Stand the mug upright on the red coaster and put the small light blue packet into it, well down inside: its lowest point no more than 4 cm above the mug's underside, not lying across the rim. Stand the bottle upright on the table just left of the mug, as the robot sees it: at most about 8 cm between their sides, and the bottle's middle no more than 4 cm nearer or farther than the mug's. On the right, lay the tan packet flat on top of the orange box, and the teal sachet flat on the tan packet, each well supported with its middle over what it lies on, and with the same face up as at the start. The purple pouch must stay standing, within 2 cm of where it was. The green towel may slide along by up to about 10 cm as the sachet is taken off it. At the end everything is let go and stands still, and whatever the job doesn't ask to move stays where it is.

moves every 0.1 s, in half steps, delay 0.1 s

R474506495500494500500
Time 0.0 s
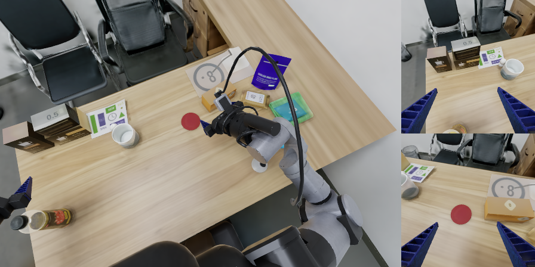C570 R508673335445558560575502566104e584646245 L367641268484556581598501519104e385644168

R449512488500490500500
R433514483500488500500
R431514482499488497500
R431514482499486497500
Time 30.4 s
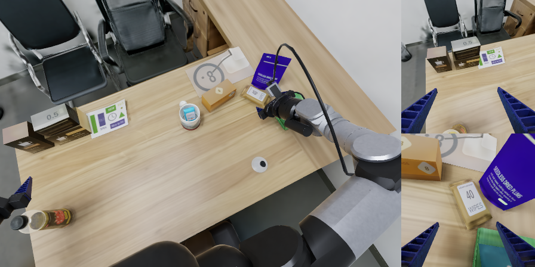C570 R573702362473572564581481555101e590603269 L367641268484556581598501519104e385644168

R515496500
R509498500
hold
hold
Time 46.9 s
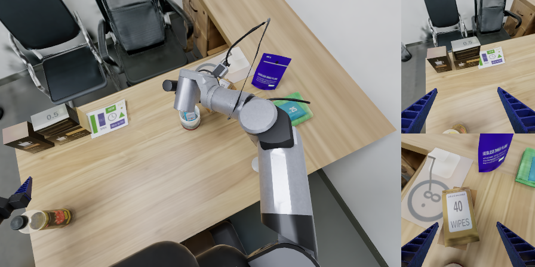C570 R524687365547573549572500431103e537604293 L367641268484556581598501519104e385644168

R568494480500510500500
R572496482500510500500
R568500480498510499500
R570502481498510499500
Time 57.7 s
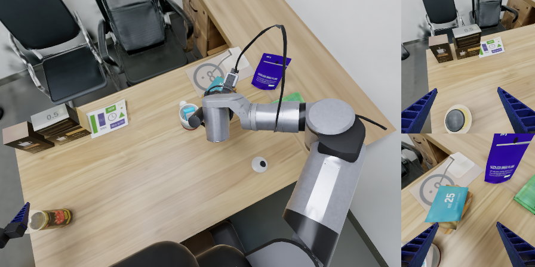C570 R530677352523567571595501469102e568596286 L364649249488556582599501514104e396649151

R534492439505476498500e573482456 L486526439
R532492440505476498500 L486526439499502497500
R516498461501486498500 L491514463
R506504481 L489514466
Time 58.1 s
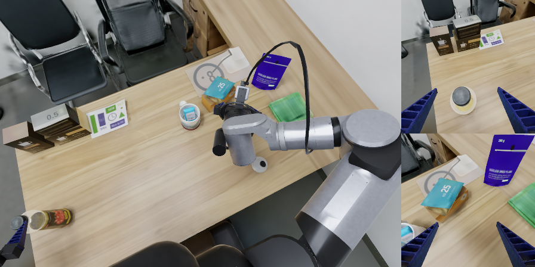C570 R536676342513564576598500483102e579593279 L362653239490557582599500512104e402650145

L494516464
L491518461498500499500
L496512476
L496510480
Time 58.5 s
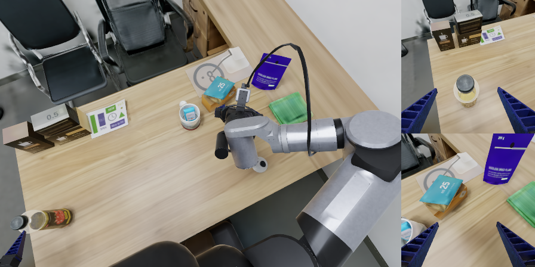C570 R536676341513564576599500483102e580592278 L361655233491557582599500511104e406651142

L497508481501502498500
L496508480
L495508482
L498508486
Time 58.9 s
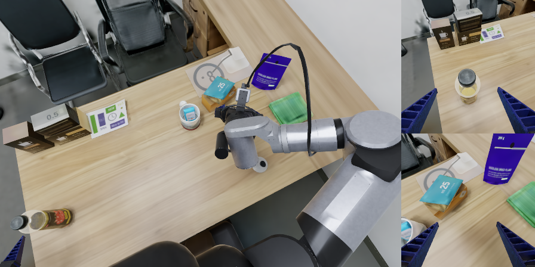C570 R536676341513564576599500483102e580592278 L360657230492557582600500510104e407651140

L499506487
L499506487
L497506488
L498506490
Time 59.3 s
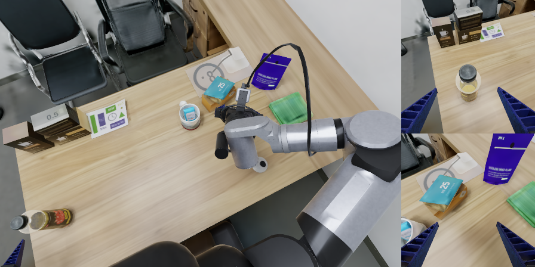C570 R536676341513564576599500483102e580592278 L360658227492557582599500510104e409651140

L499504493
L500502496
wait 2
L500526511
L499548526
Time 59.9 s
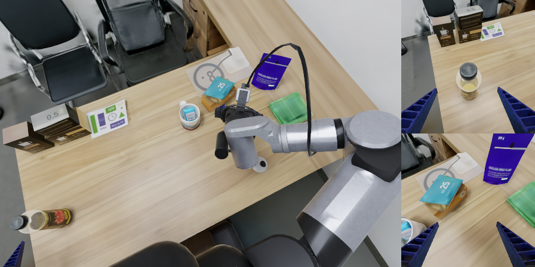C570 R536676341513564576599500483102e580592278 L359660227491557582599500511104e410652140

L503558537
L501558538500502500500
L501558538
L501558538
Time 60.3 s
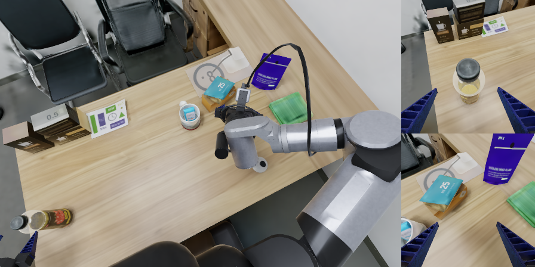C570 R536676341513564576599500483102e580592278 L359672234492558581599500510104e413656144

L501556536
L500554533
L500540524
L501526518
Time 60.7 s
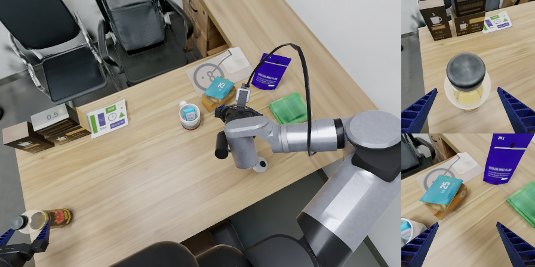C570 R536676341513564576599500483102e580592278 L359683239492558581600500510104e415659148

L500512511500500500460
L499502506500502500460
L498498504502500501463
L501498503502500501483
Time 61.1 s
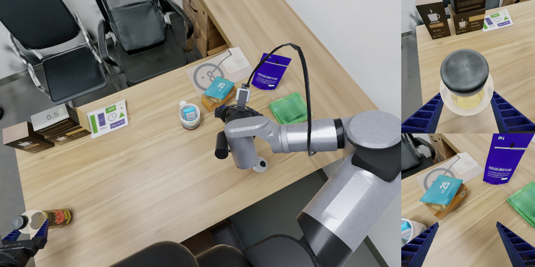C570 R536676341513564576599500483102e580592278 L359684240492558581600500509069e416660149

L501498503500500500486
L499498502500500500486
L499498502500500500486
L513478515
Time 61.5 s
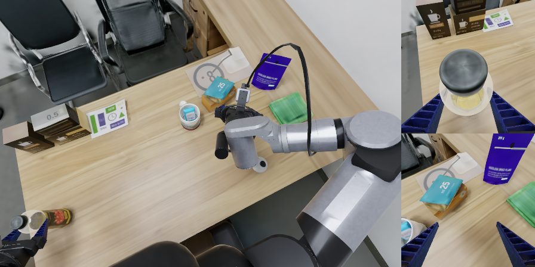C570 R536676341513564576599500483102e580592278 L359684240492558581600500510069e415660149

L526456525
L534448535
L536454536
L524472524
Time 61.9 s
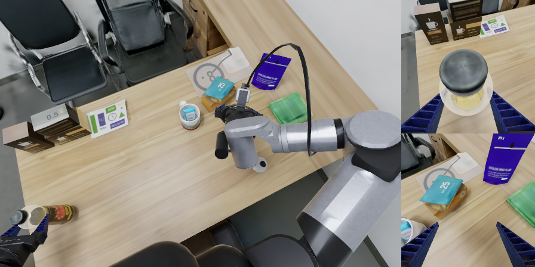C570 R536676341513564576599500483102e580592278 L365676246492558581599499510069e414660150

L509488509
hold
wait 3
L520492520500504500490
L541484541500508500490
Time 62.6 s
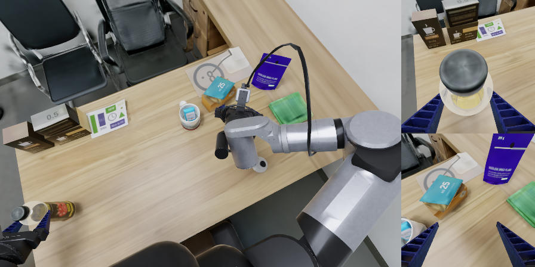C570 R536676341513564576599500483102e580592278 L367675248493558581600499510069e413660152

L552478550502510501490
L553482548502508501490
L554486551500508500490
L556488552500510500490
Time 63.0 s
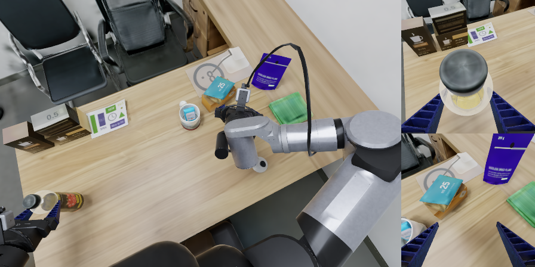C570 R536676341513564576599500483102e580592278 L378671258497558581600499504069e412662157

L556490552502510501490
L557494552502510501490
L557494552500510500490
L557496552500508500490
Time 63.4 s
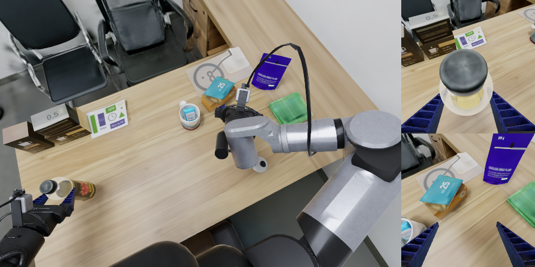C570 R536676341513564576599500483102e580592278 L388670268502558581600500498069e412663165

L557498552503508499490
L558498551503510499490
L556498552500510500490e491500535
L557498554500508500490e488498536
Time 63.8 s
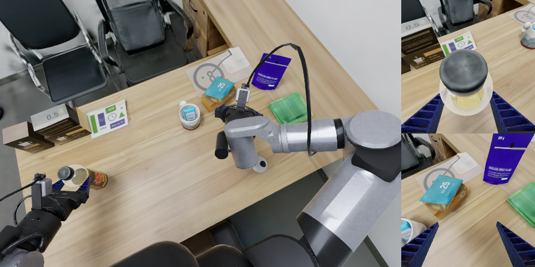C570 R536676341513564576599500483102e580592278 L399670278507558581600500492069e412664172

L555498553502508501490
L556500552501510498490
L557500552501510498490
L556500552500508500490
